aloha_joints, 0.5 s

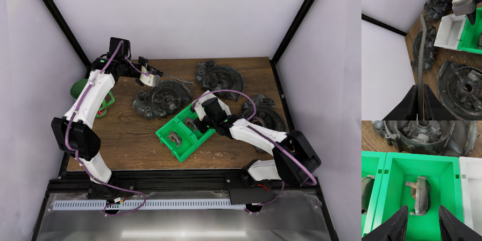R joints 34 76 38 -10 -4 -6, 279 -99 102, 51 42 -75, 66 -75 3, 37. L joints -18 103 102 -46 46 98, 398 51 303, 24 -82 -52, -60 30 -74, 6. Camera -141 -13 916, 46 -1 -89, -6 -100 -2
[-0.313, 1.804, 1.781, -0.808, 0.804, 1.713, 0.07, 0.599, 1.332, 0.655, -0.177, -0.064, -0.113, 0.43]

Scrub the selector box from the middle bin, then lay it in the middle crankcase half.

[-0.313, 1.804, 1.781, -0.808, 0.804, 1.713, 0.00, 0.601, 1.360, 0.630, -0.112, -0.057, -0.114, 0.43]
